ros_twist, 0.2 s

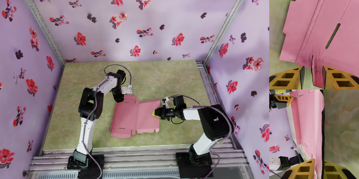R 266 -99 56, 13 88 -46, -7 -46 -89, 2. L 404 125 29, 0 -8 -100, -97 -25 2, 25. Camera -150 43 986, 55 -2 -84, -3 -100 1

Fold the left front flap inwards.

right_twist: {linear: {x: 0.000, y: 0.000, z: 0.000}, angular: {x: 0.00, y: 0.00, z: 0.00}}
right_gripper: {position: 0.000}
left_twist: {linear: {x: -0.002, y: 0.000, z: -0.001}, angular: {x: 0.02, y: 0.00, z: 0.00}}
left_gripper: {position: 0.026}
